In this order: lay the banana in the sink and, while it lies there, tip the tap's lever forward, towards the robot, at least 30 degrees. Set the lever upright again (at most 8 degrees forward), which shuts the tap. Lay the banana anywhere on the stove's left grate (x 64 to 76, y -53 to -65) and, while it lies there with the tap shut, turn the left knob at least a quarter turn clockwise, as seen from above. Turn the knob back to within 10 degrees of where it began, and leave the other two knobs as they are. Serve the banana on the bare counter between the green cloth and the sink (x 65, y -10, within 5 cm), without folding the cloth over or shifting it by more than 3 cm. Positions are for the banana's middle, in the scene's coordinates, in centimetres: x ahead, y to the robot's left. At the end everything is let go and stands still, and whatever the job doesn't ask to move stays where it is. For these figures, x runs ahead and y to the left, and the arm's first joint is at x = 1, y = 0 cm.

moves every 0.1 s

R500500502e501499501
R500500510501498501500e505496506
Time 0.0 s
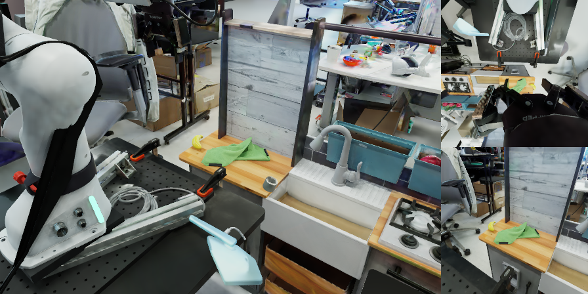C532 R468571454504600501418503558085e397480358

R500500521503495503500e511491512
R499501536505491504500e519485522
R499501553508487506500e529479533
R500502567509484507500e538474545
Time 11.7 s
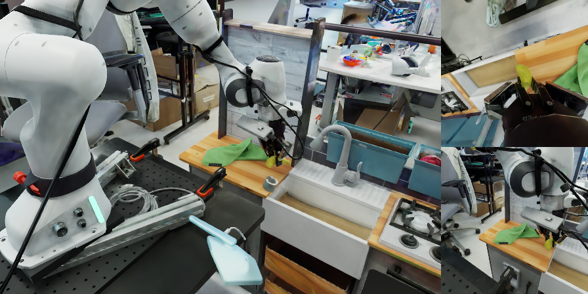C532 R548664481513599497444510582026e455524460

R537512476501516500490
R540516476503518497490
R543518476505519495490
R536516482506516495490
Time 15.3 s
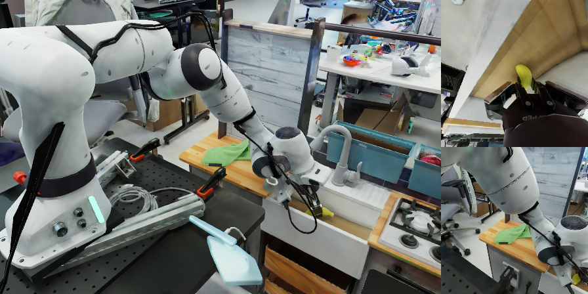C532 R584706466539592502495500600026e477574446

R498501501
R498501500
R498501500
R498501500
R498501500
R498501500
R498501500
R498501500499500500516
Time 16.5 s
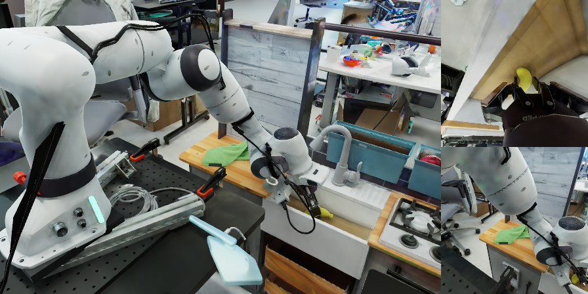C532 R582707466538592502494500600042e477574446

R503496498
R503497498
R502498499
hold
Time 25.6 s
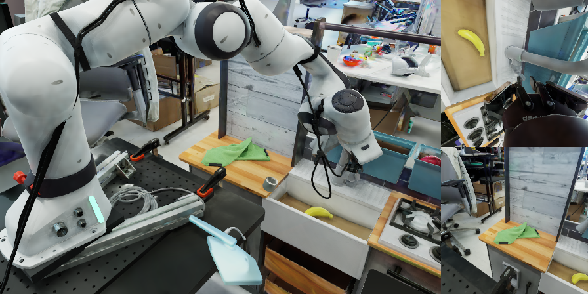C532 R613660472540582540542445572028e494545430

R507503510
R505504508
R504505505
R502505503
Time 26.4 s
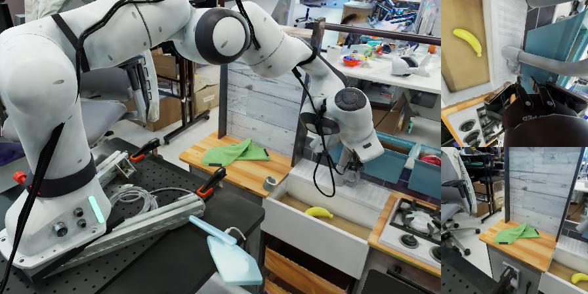C532 R614660474539583540542445572028e494548430

R501503500
hold
hold
hold
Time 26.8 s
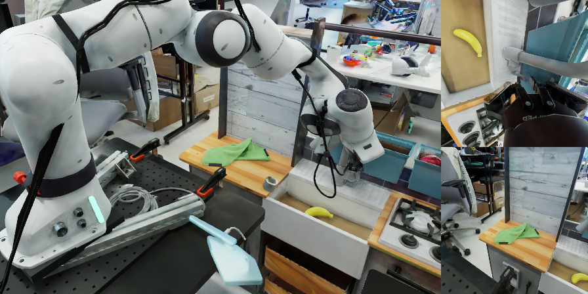C532 R614661474538583540542445572028e494549430

hold
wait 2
R495489494
R489479489499499500500
R475479483493496498500
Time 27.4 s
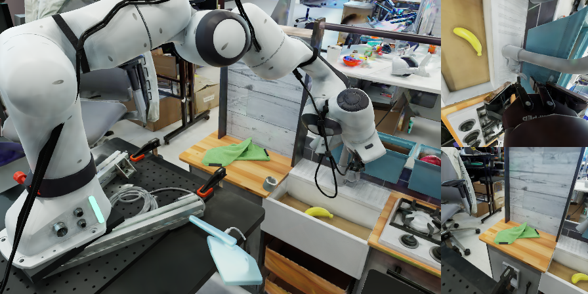C532 R615660473539583540542445572028e494548430

R460481478487492496500
R459486482488493496500
R450494485486490496500
R445501486484488496500
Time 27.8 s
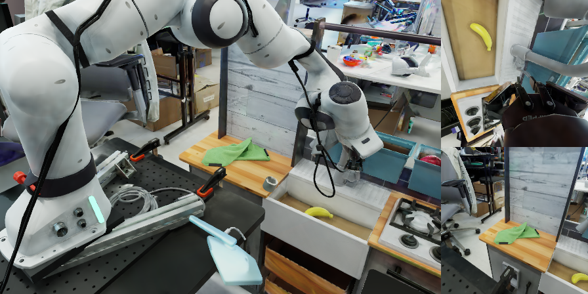C532 R609658468540585534533452581028e492540432

R443508486482485496500
R443513487481483496500
R446517489482481497500
R449519491482480498500
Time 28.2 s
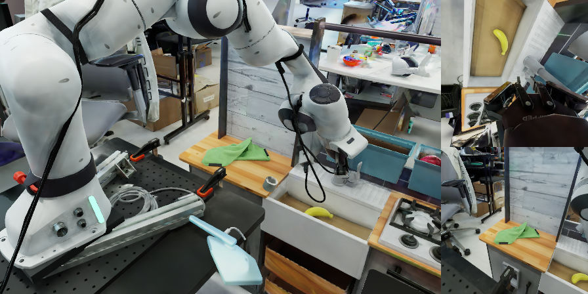C532 R597664466538589526517465592028e489536435

R453521492482479498500
R457522494482478498500
R459524495482478498500
R461527495482478498500
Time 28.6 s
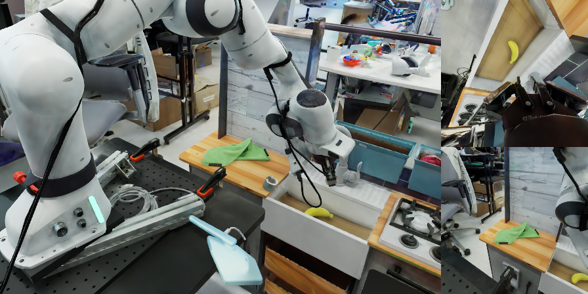C532 R587671465534592521497479598028e487537438

R462529494481478498500
R464529493481478498500
R473520493485483497500
R476517492486485497500
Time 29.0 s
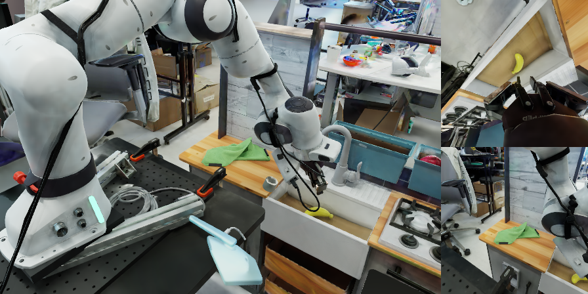C532 R579680466531594514479492597028e485540442

R480514492488486497500
R481512491488487497500
R483510491489489497500
R485508492490490497500
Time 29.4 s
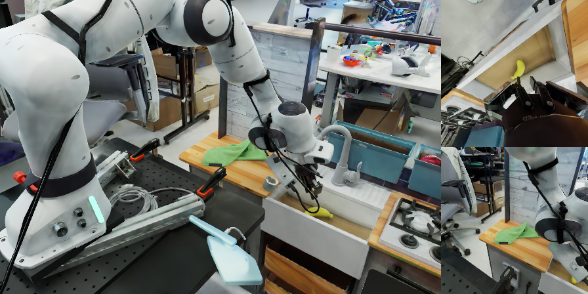C532 R575685465530595510469500595028e483543444

R486506493491491497500
R487504493492492497500
R488504492492492497500
R488503492492492497500
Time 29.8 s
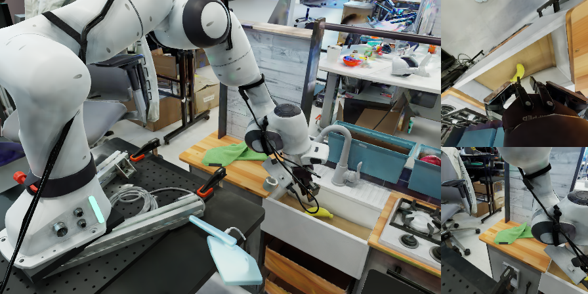C532 R573688465530595508463504593028e482545446

R488503492492493497500
R490501492494494498500
R491499492495496498500
R493497492496497498500
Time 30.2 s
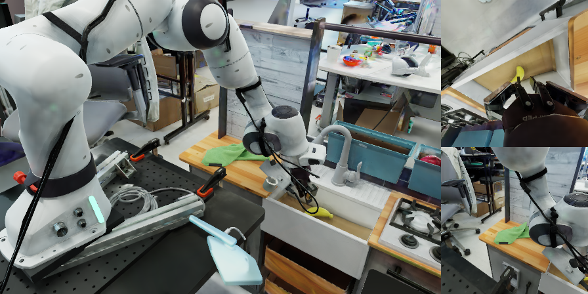C532 R571689465530595506460506591028e481546447

R495496492496497497500
R495496493496497497500
R494496493496497498500
R493497494497498499500
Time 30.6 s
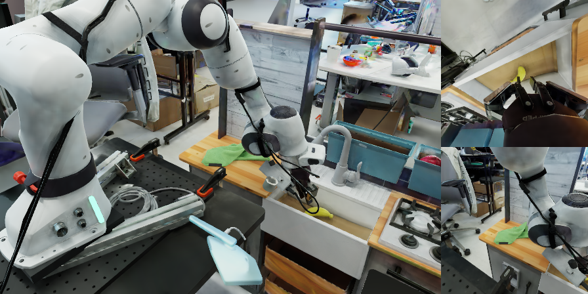C532 R571689464531595505458509590028e481546447

R494496497
R496495498
R498495500
R500495500
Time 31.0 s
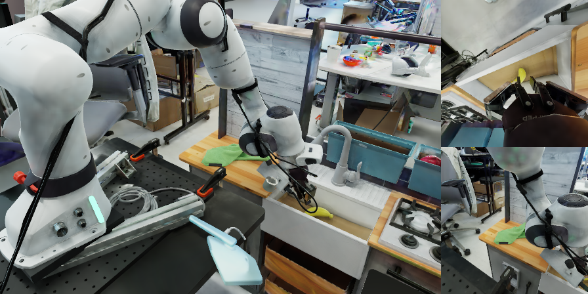C532 R570689463532595503457511590028e480546448

R500496500
R500498500
hold
hold
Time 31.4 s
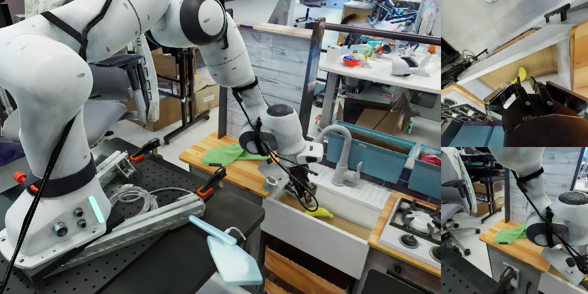C532 R570688463532595503457511590028e480544448

R499502501
R499502501
R500502502
R500502502
R500501502
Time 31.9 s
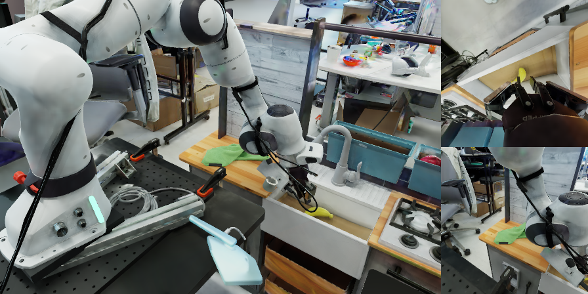C532 R570688463531595503457511590028e480544448

hold
R501500501
R502500501
R505511502500499499518
R507521502500498499518
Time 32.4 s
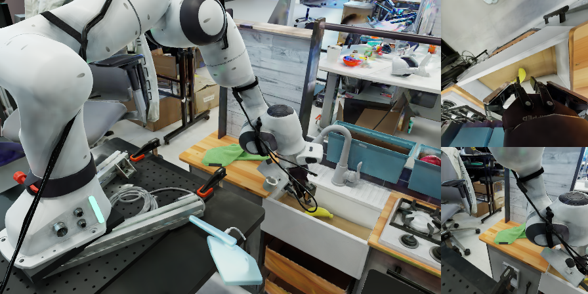C532 R570688463531595504457511590035e480545448

R511531502500497499515
R513538502500497499507
R515539501
R513532502
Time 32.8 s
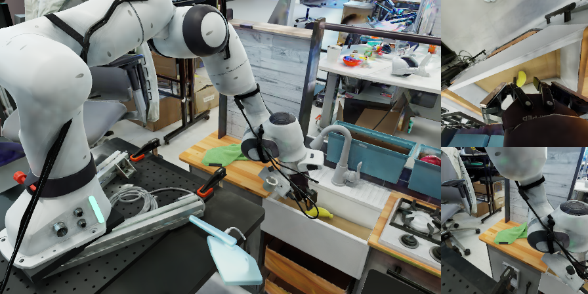C532 R571695463530595504456510589047e481551447

R513527503
R513523503
R513521503
R513520502
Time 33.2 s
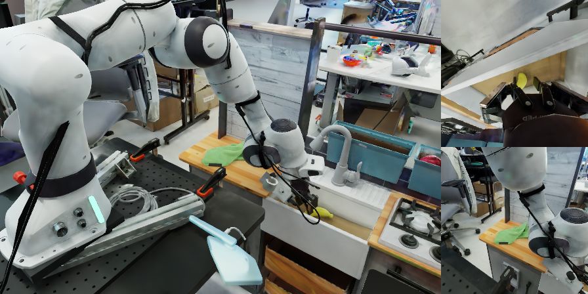C532 R572700464530595505455509589047e482557446

R512519500
R511519500
R510519500
R510518500
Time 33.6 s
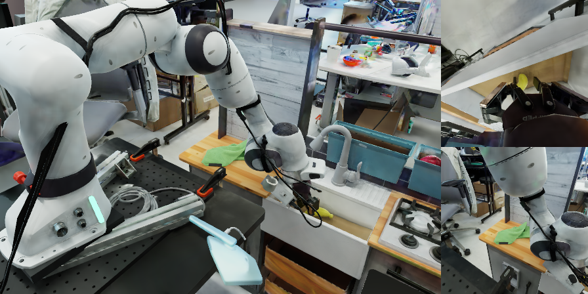C532 R573703464530595506454509588047e482560445

R509515500
R508512500
R507510500
R506509499
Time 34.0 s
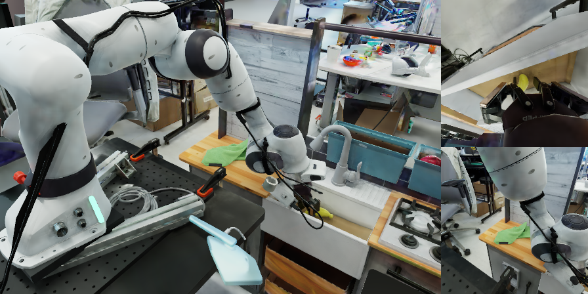C532 R575704464531595505454510588047e482563445

R505508499
R503506499
R501503500
hold
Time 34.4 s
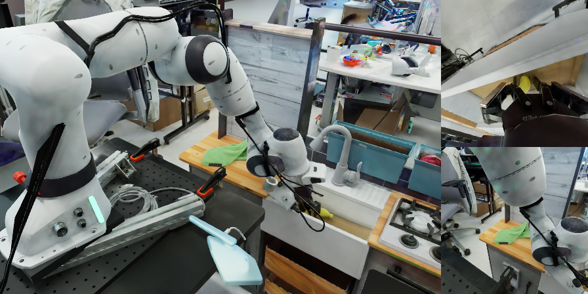C532 R575707464531595505455511588047e481566444

R500498501
R500497500
R500497500
R499498499
R498498499
R498498500
R498498500
R498498500
R498498499
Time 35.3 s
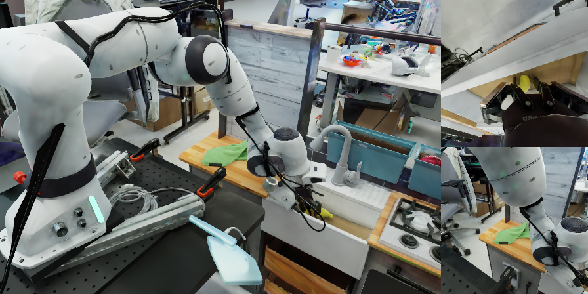C532 R576707464532595505455511588047e481566444

R498498499500500500460
R498498499500500500460
R498498499500500500460
R498498499500500500466
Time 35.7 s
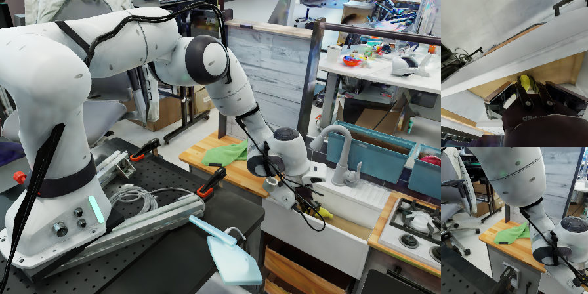C532 R576707464532595505455511588025e481566444

R498499499500500500474
R498499499500500500476
R498499500500500500477
R499500501501500500477
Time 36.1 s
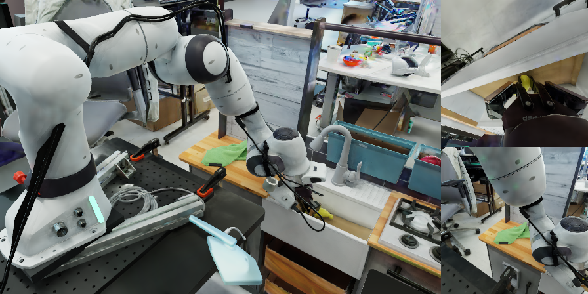C532 R576706464532595504455511589024e481565445

hold
hold
hold
hold
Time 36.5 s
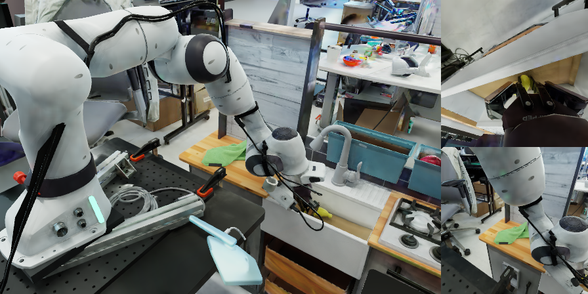C532 R575706464532595505455511588024e481565445

R501485499
R499471499
R501448498500504498490
R502431498500507496490
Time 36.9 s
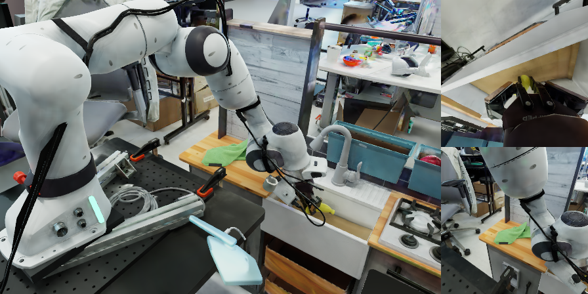C532 R577699464534594505456512589024e481559446

R506421495500510493490
R508417490499512492490
R515434481498513492490
R521451474498513492490
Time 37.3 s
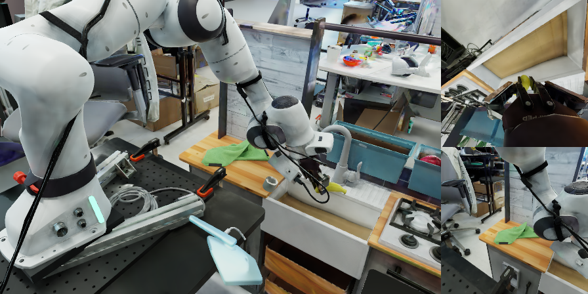C532 R582677462542591502466514593024e479544449

R527467470498512492490
R522483476498509494490
R528490477499509494490
R533493478499508494490
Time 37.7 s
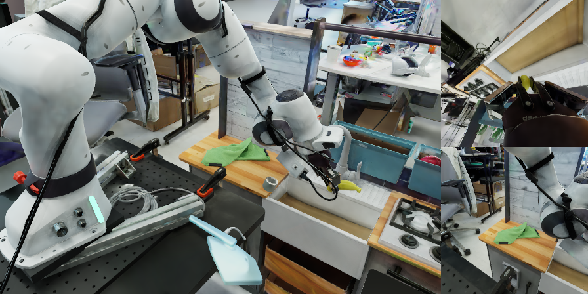C532 R589670454547588497475517595023e478541449

R540494477499509493490
R537498484499507494490
R540501486500506493490
R543502488500506493490
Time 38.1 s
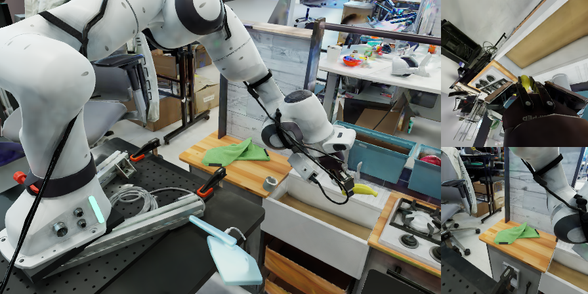C532 R597667445551586492483519597023e480544448

R548502486500506492490
R543503489500505494490
R545504489500505494490
R547504489500505494490
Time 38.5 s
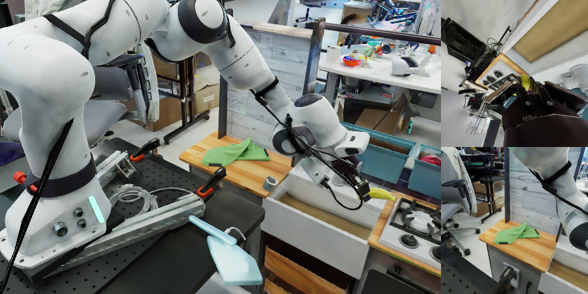C532 R606665438555583488491520598023e482550446

R551503487500506493490
R543505492500504494490
R543513494500503494490
R541519498500503494490
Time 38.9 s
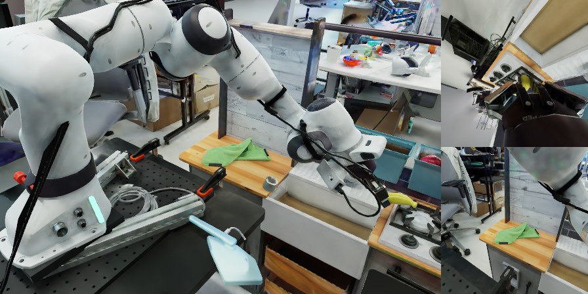C532 R617664431559579484500520598023e484558443

R540522501500503494490
R536523504499502495490
R530525508499501495490
R524525513499499496490e509542470
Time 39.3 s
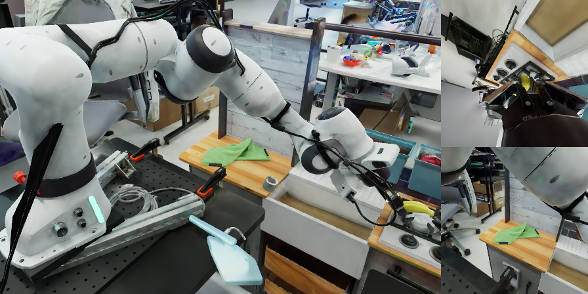C532 R626666425561576480506521598023e487568437

R519524516500499497490e509535471
R516522517
R513516517
R510515517
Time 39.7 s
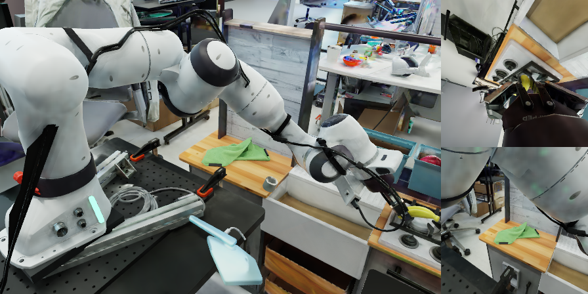C532 R630670425563575479508520598023e489573432

R507516518
R505519517
R504521517
R502519516
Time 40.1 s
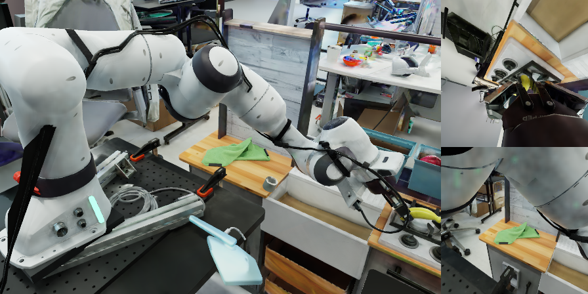C532 R631672425563574479508521597023e490575429

R501516517
R500513518
R500511519
R499511519
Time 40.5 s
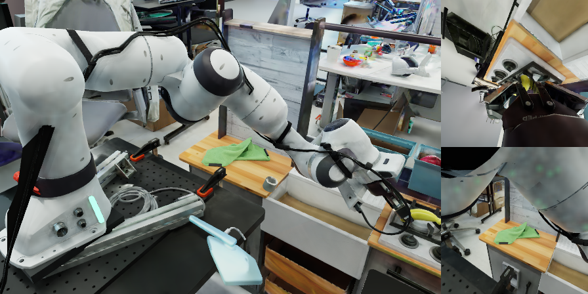C532 R632672425563575479508521597023e491576427

R499512518
R499511516
R501506514
R503501512
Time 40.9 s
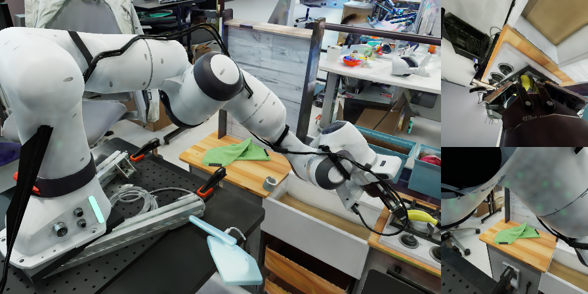C532 R631675427563575480507520598023e490578426

R502500508
R501499505
R501499502
hold
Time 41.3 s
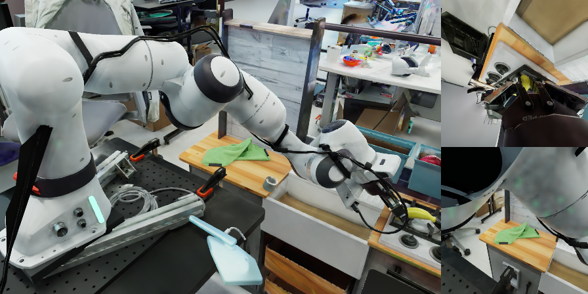C532 R631675429563575481506520598023e490578426

hold
R499501497
R498502497
R498502498
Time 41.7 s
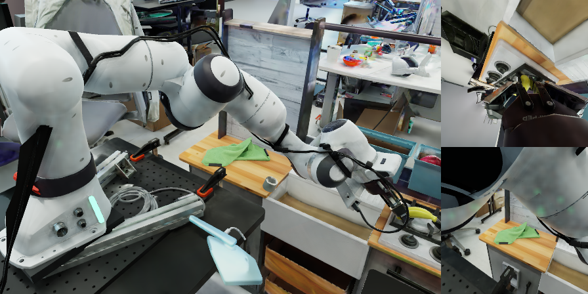C532 R632675429563575481506520598023e490578425

R498502499
hold
hold
hold
hold
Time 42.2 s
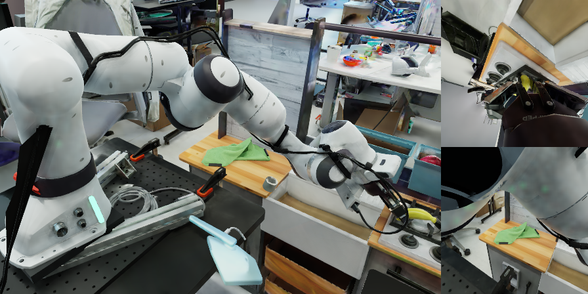C532 R631675429563575481506520598023e490579425

R500499500499500500527
R500499500499500500527
R500499500499500500527
R499499501500500500519
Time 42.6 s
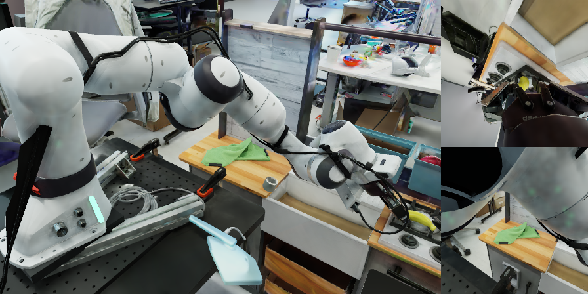C532 R631676428563575480506521598044e490579425

R500499501500500500511
R500498502
R501497502
R501497502
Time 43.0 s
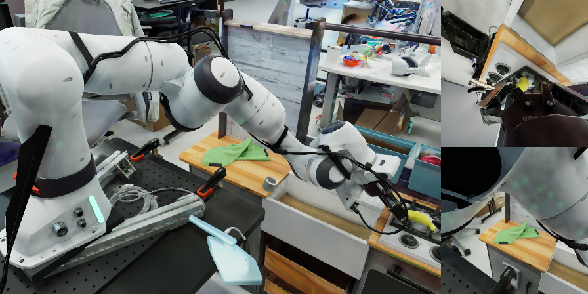C532 R631676429563575480505521598051e490579426

R501497501
R501497500
R501497500
R501497499
R500498500
R492486503
R484475505
R482475491502505499500
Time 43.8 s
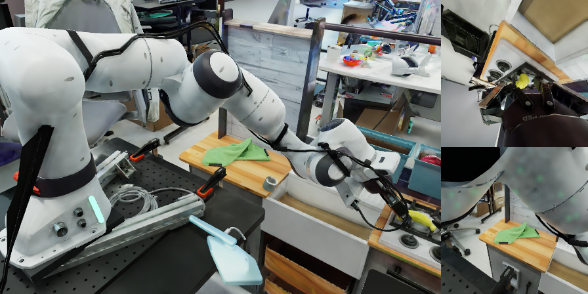C532 R631672429564574480506521598051e490576428

R481481478504509499500
R483488467504511498500
R486494466504509498500
R491501470504508498500e503489500
